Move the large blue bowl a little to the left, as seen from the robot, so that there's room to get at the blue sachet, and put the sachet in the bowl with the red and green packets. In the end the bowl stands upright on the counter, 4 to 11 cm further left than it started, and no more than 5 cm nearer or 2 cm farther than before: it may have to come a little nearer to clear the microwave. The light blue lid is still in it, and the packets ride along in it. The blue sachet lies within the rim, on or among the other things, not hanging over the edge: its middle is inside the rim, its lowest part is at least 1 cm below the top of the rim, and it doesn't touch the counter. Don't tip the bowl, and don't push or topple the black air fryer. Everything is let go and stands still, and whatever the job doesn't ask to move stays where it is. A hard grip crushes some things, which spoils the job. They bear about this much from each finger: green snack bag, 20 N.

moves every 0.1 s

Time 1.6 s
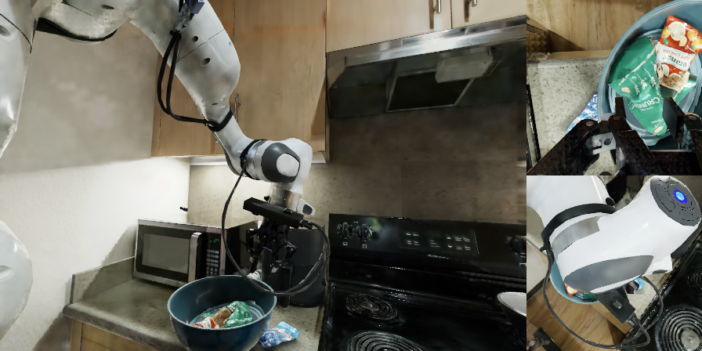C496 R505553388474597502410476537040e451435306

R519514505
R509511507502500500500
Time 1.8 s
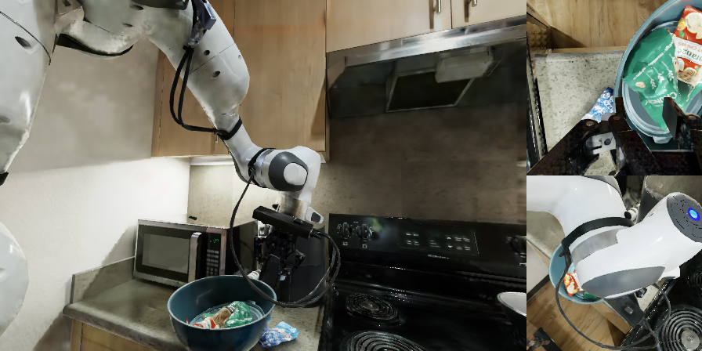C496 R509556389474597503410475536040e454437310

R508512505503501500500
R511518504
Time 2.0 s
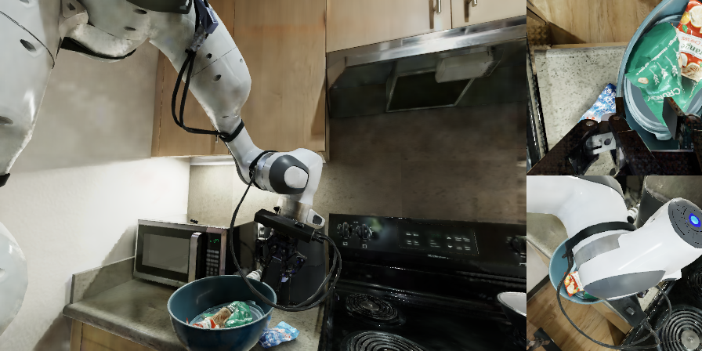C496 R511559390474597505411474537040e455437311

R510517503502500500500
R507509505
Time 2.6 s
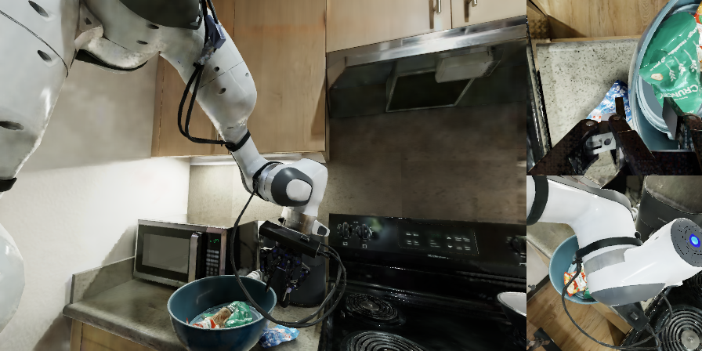C496 R513564391475596508411474537040e457439314

R499507502502500500500
R500507503
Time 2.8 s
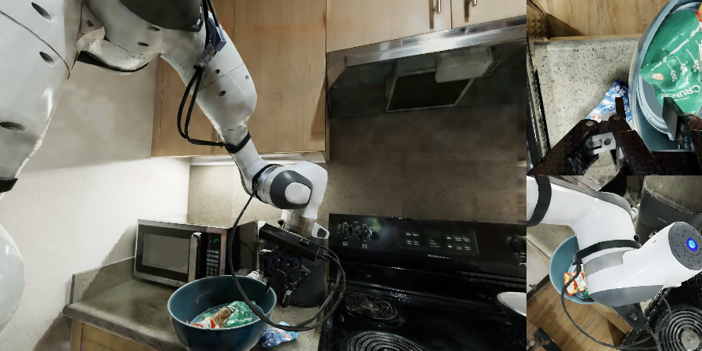C496 R513566391475596509411473536040e457439315

R500507501502501500500
R500504501
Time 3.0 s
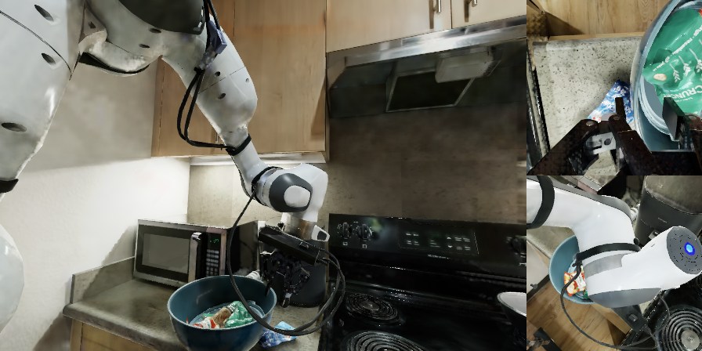C496 R513567391475596510411473537040e457439315

hold
hold
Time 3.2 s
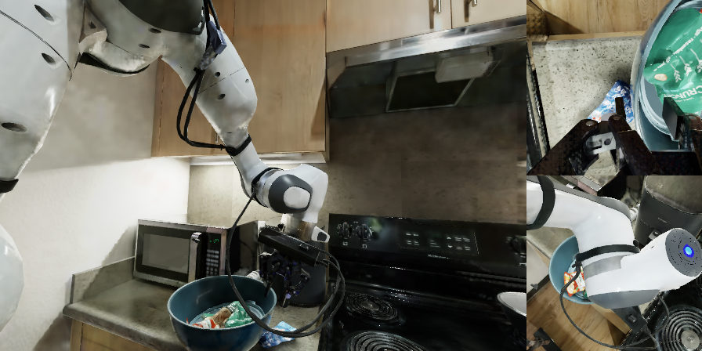C496 R513567391475596510411473537040e457439315

hold
hold
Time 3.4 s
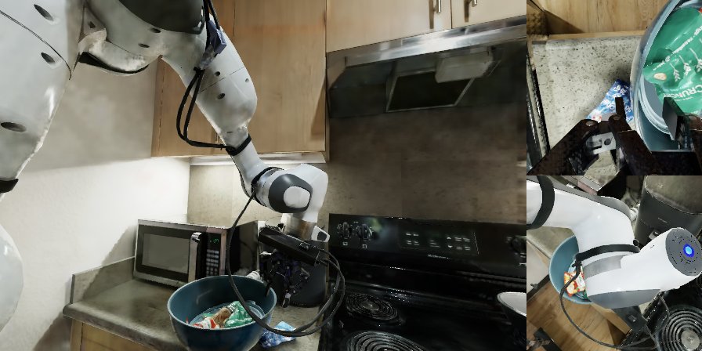C496 R513567392475596510411473537040e457439315

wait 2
R499506501
R497512501
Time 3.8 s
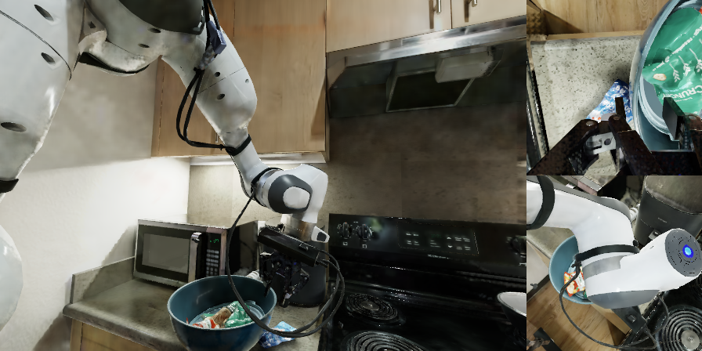C496 R512568392474596511411472537040e457440316

R496519502
R496520503
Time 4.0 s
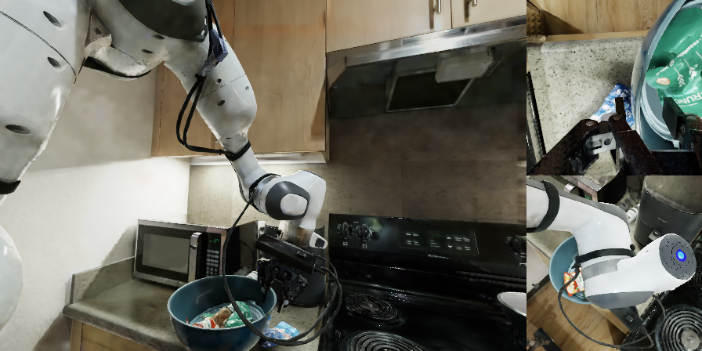C496 R511572392474596510411472537040e458440317

R497518503
R497515502
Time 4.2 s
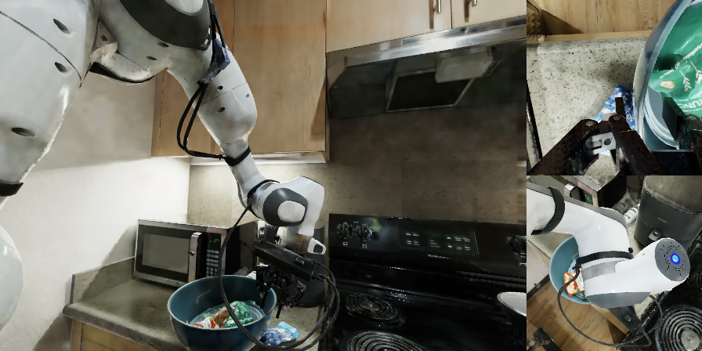C496 R511576392474596510411472537040e459441319

R498510502500500500460
R499505502500500500460
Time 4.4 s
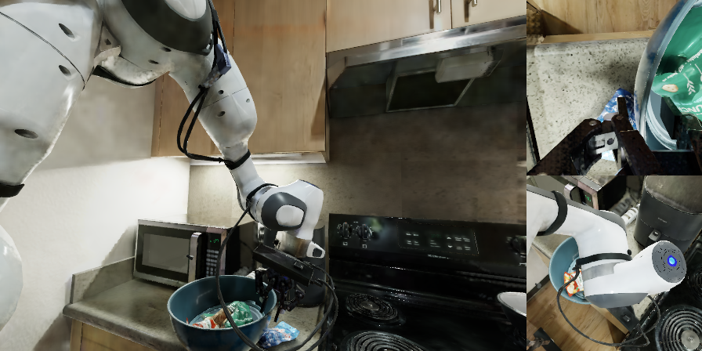C496 R510577392474596510411472537031e459442320

R500502501500500499464
R501501501500500499474
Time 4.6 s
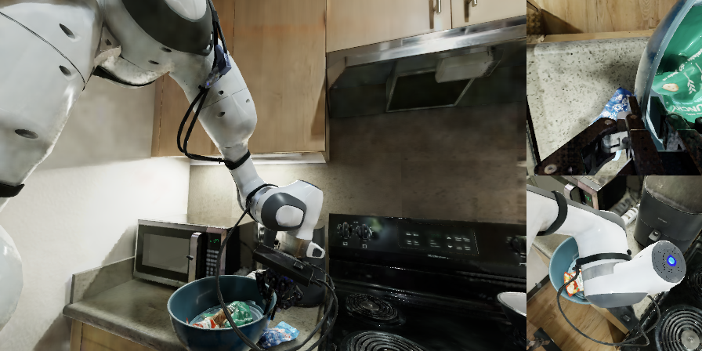C496 R510578393475596511411473537011e459442320

R500501500500500500484
R500500500500500500494
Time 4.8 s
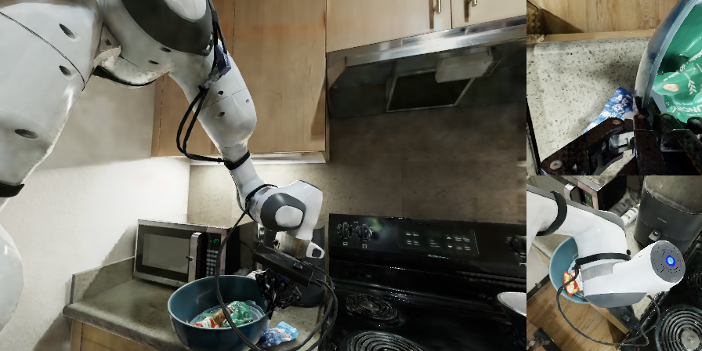C496 R510578393475596511411473537005e459442320

R493500503500500500495
R485500506500500500495
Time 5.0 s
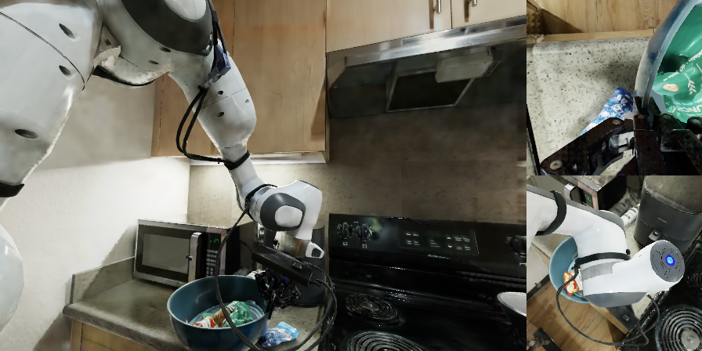C496 R509578393475596511411473537005e459442320

R474500510
R470500512
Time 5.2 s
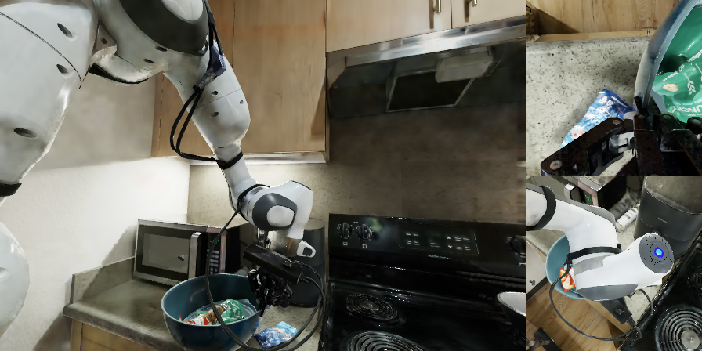C496 R503578396475596511411473537005e457441320

R482500507
R486500505
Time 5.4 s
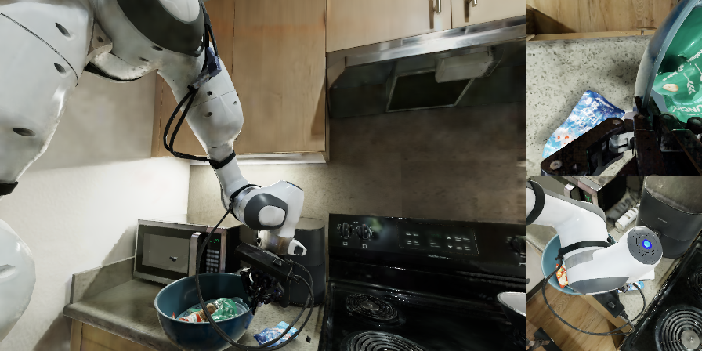C496 R499578397475596511411473537005e455441320

R486500505
R480500507
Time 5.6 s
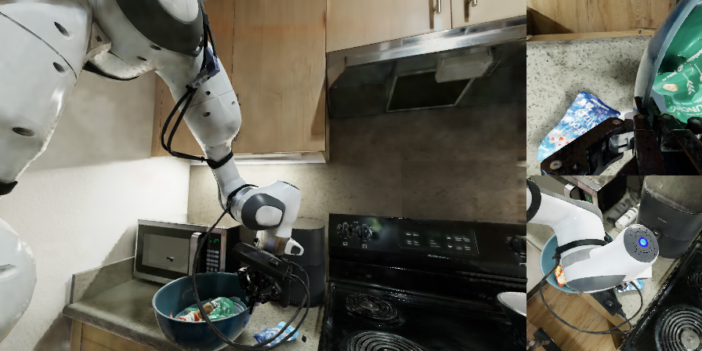C496 R496578398475596511411473537005e455441320

R486500505
R492500503
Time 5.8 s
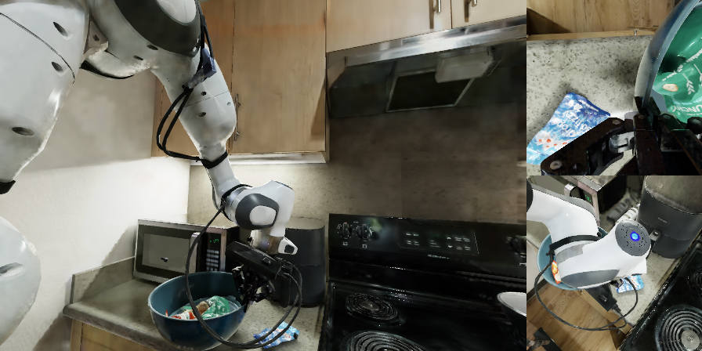C496 R494578399475596511411473537005e454440320

R493500502
R490500503
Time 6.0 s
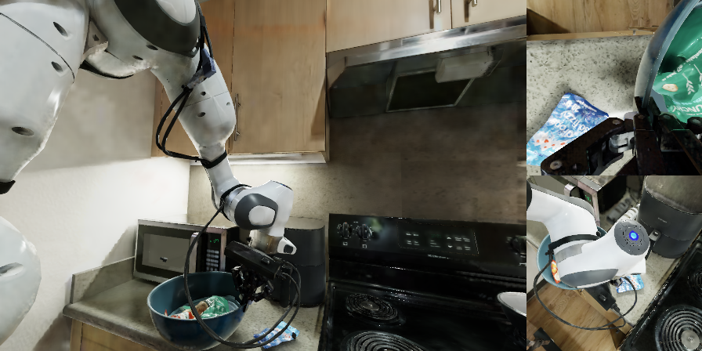C496 R492578400475596511411473537005e454440320

R490500503
R492500503
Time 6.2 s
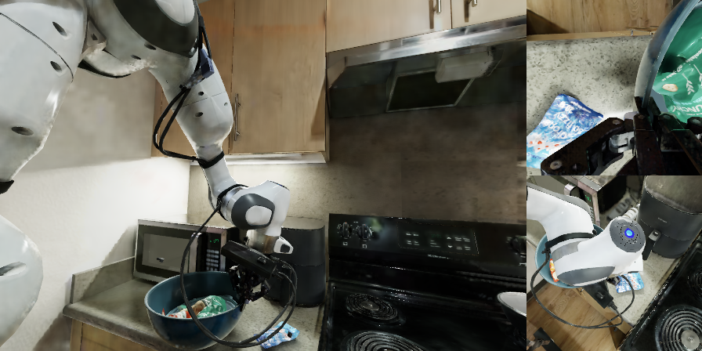C496 R491578401475596511411473537005e453440319

R493500503
R493500503
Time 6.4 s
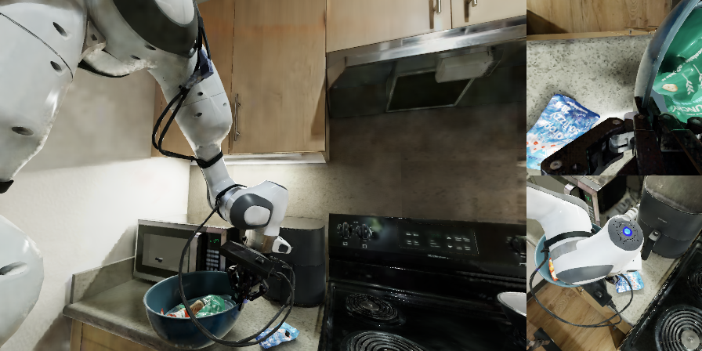C496 R489578401475596511411473537005e453440320

R495500502500500500535
R496500501500500500535
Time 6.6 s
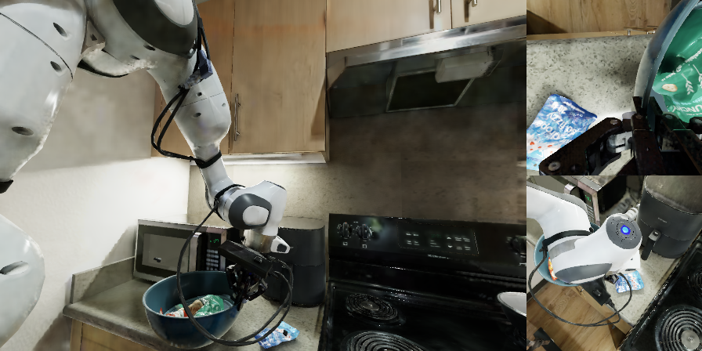C496 R489578402475596511411473537013e453440320

R498500500500500500532
R499500500500500500522
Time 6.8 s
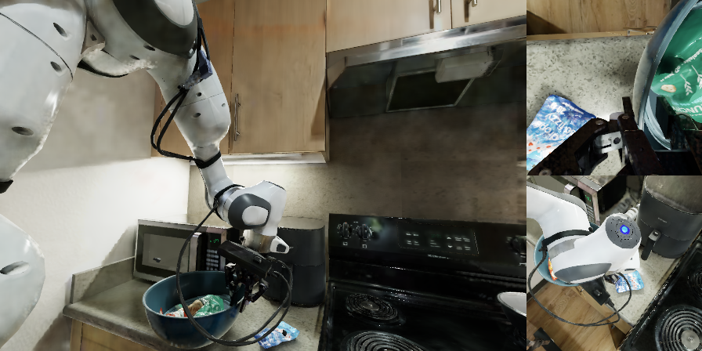C496 R488578402475596510411473536032e452440320

R500500500500500500512
hold
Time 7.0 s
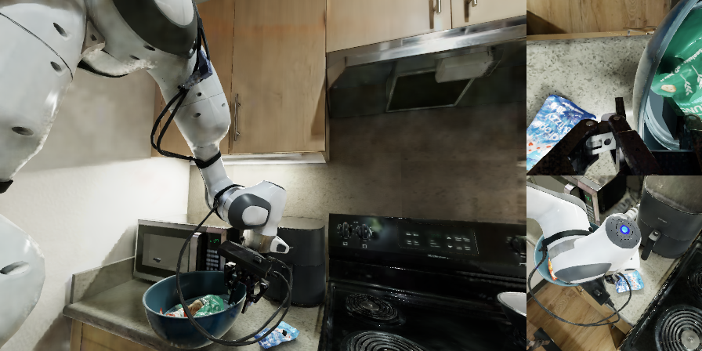C496 R488578402475596510411473536040e452440320

hold
hold
R502492499500502499500
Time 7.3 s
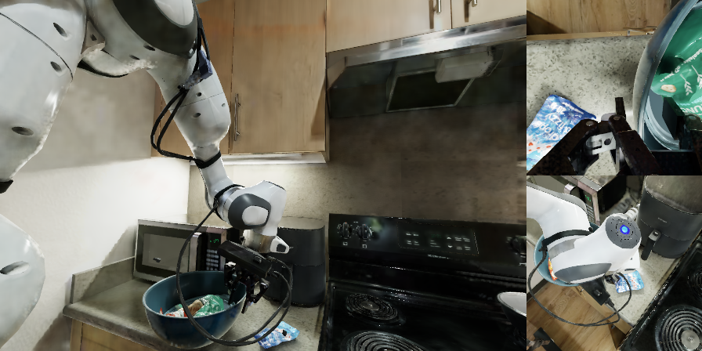C496 R488577402475596511411473537040e452440319

R505485499499504499500
R514474499497509497500
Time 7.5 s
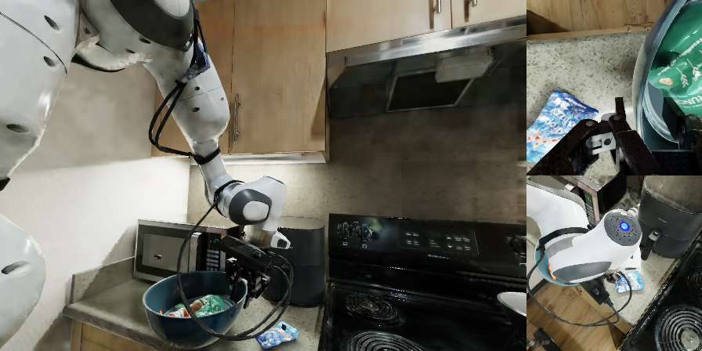C496 R490573402477597512413474542040e452439317

R521470501495513496500
R528477507495512495523
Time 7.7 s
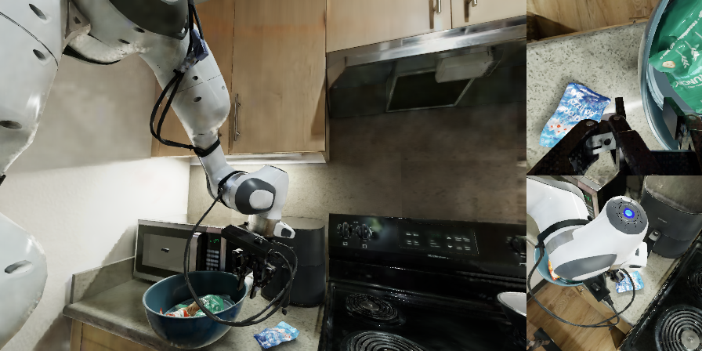C496 R494568402480597511416477549040e451438315

R529488510496510496523
R529496511496509497519
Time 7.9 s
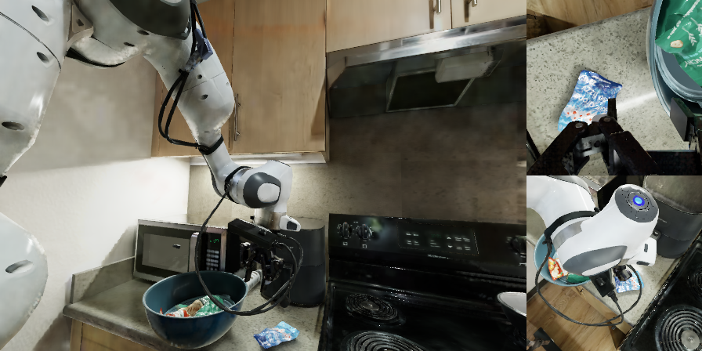C496 R501565405484598510420482558058e452438316

R528504511496509497509
R529510513496510496500
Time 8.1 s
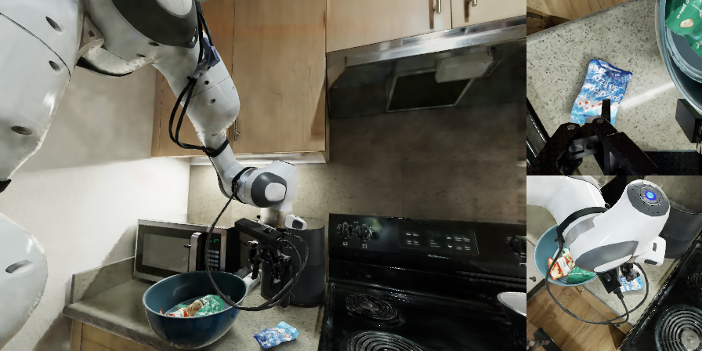C496 R507565407487599509425485564063e454440320

R527515512496509496500
R520523509497509497500
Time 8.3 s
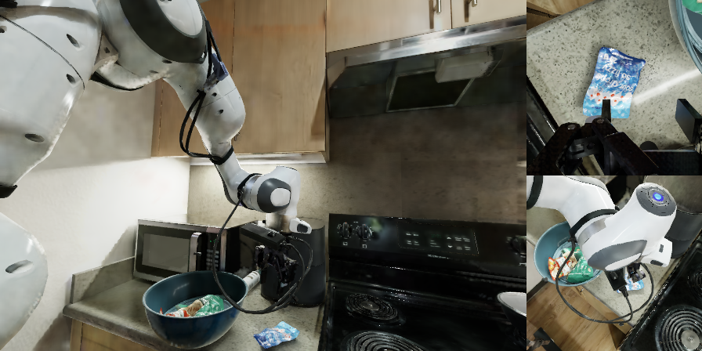C496 R512569409490599507429488569063e456443324

R513528506497510497500
R510531504497509496500
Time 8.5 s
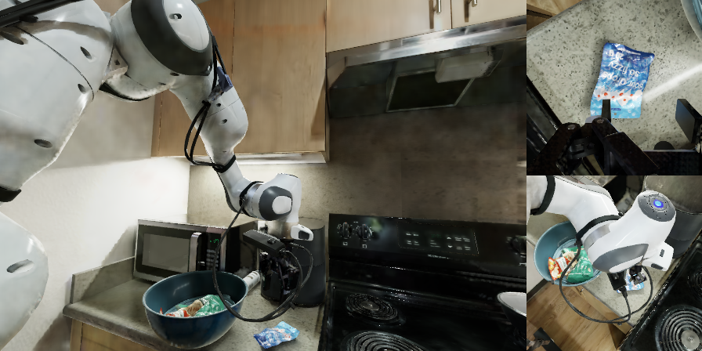C496 R515576410493600506434491575063e457446328

R506527504497508496500
R503520502497507497500
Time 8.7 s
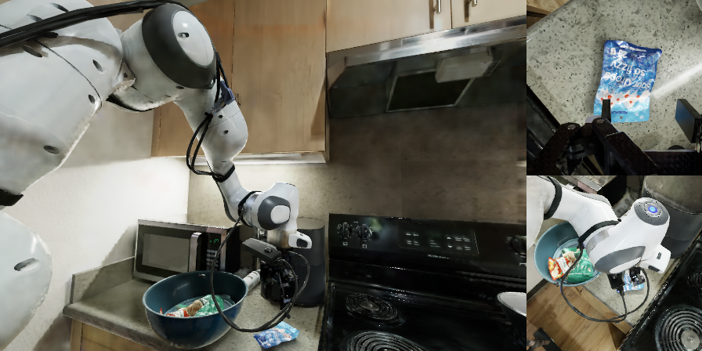C496 R515581411495600504439494579063e457449332

R502516500498506498500
R502515500498505498500
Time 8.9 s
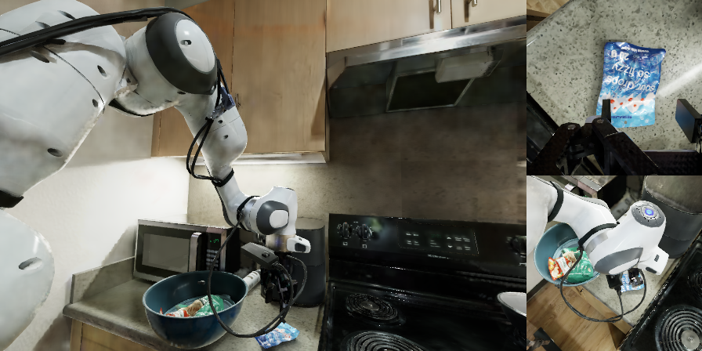C496 R515583411496600503441495581063e457450333

R502512500499504498500
R501506501
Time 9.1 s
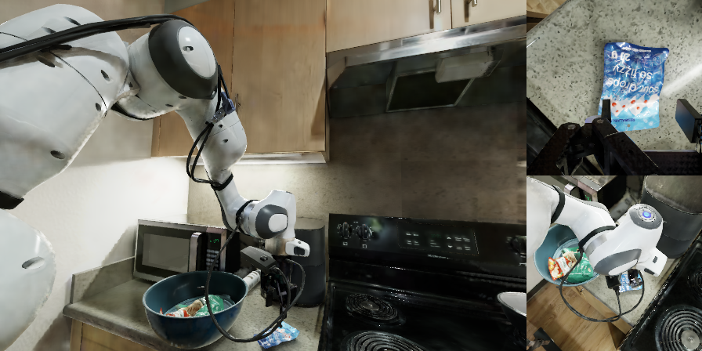C496 R516586411498600503444497583063e457451335

R501505500499502499500
R501507499498504499500
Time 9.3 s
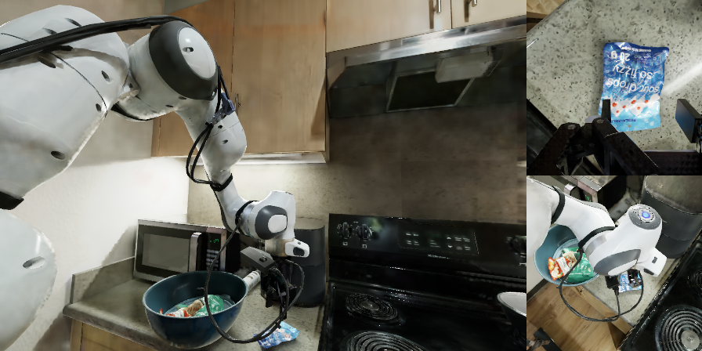C496 R516587411498600502446497584063e457451336

R501509500498504498500
R501509501498503498500
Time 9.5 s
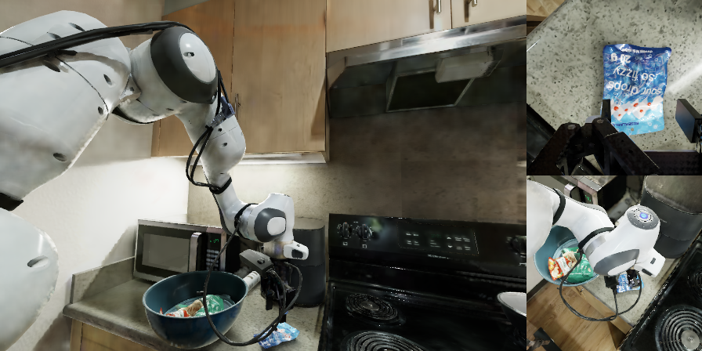C496 R515589411499600501449499586063e457452337

R502508500499503498500
R502505499
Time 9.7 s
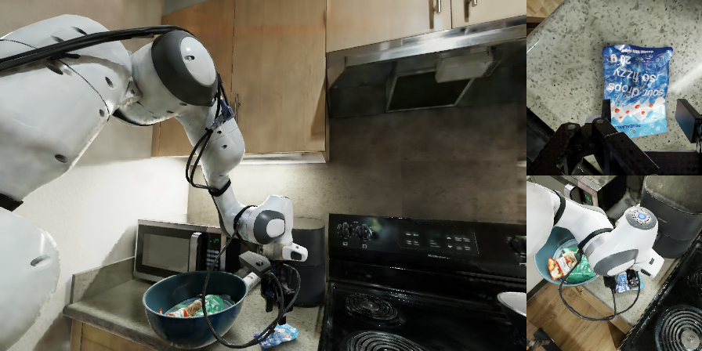C496 R516590411500600501450500587063e457453338

R502503500
hold
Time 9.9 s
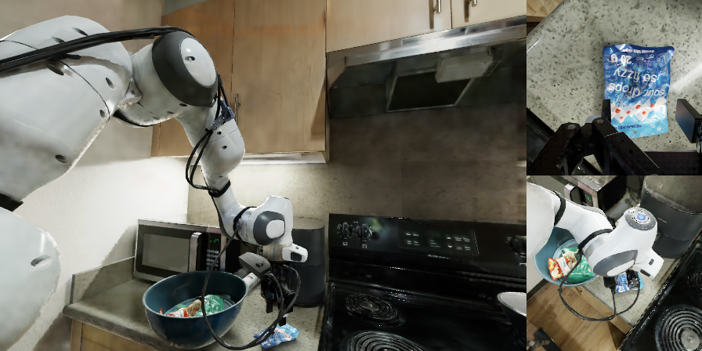C496 R516590411500600501450500587063e457453338

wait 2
R501507501
R501514501
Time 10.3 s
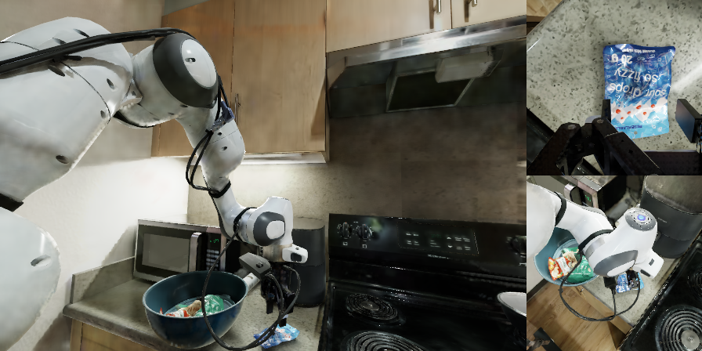C496 R516592411501600500450500587063e457454339

R500520502
R499520503
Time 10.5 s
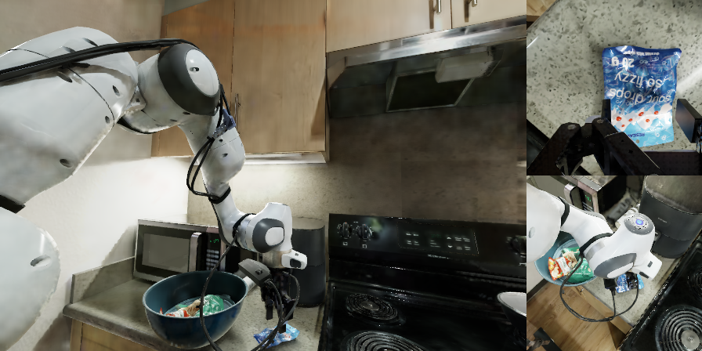C496 R516595411501600500450501587063e457456340

R500517502
R501514501
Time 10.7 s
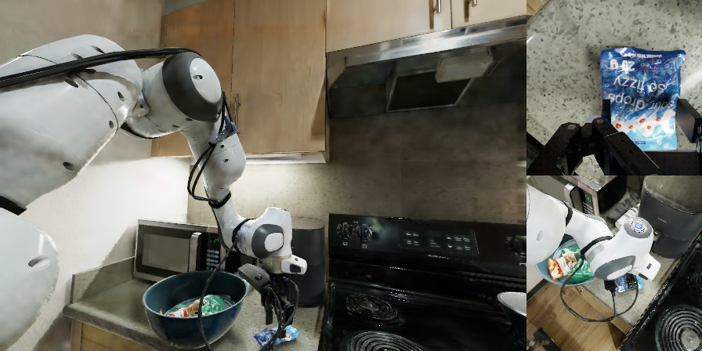C496 R516600411501600500450501587063e458458343

R501509501500500501460
R500504502500500501460
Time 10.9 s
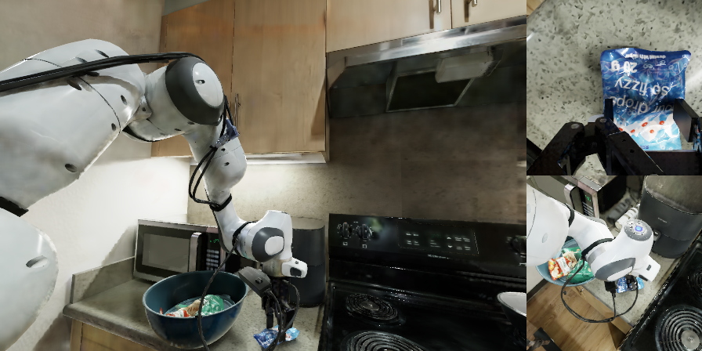C496 R516601411501600500451501587054e459459343

R499501502500500500460
R499502500500500500460
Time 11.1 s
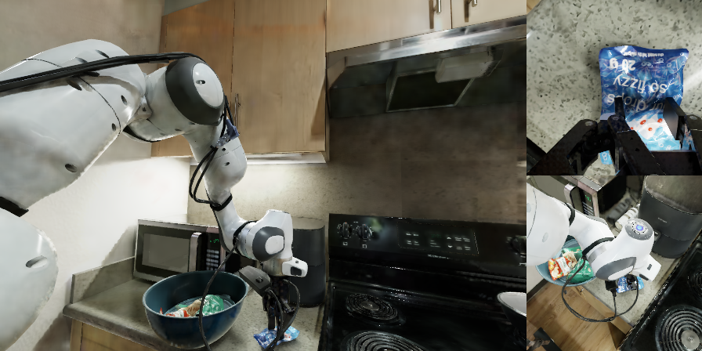C496 R516601411501600500451501587042e459459343

R499503500500500500460
R499502500500500500460
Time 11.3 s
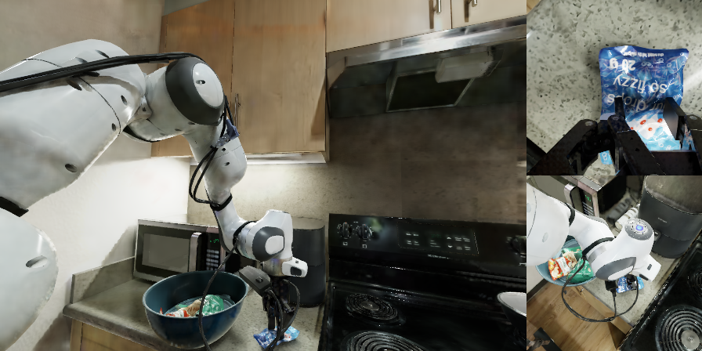C496 R516601411501600500451501587042e459459343

R499495500500500500460
R499488500
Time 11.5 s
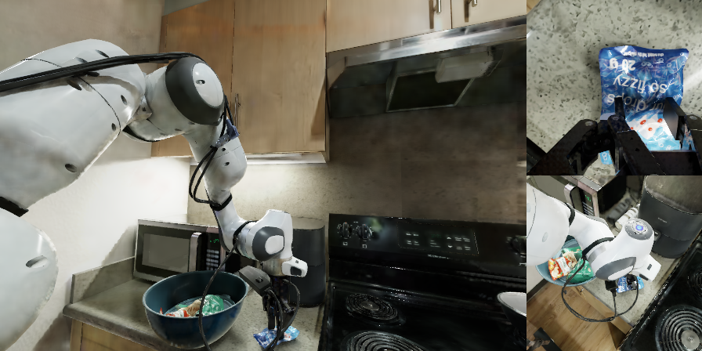C496 R516600412501600500451500587042e458458343

R499473499
R500463498
